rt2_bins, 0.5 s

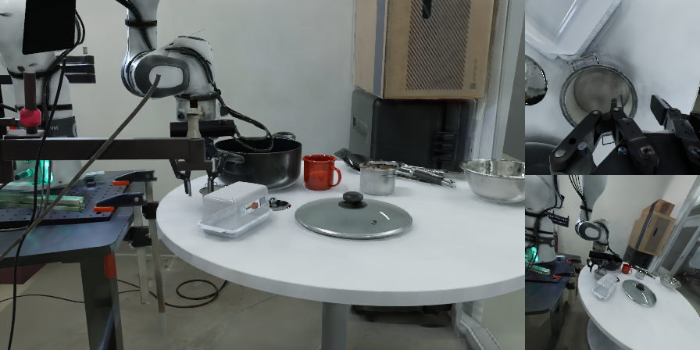R 329 -27 39, 0 0 -100, -100 -4 0, 38. Camera 341 -1095 346, 12 96 -25, 99 -13 0

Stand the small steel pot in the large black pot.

0 128 128 128 128 128 128 139
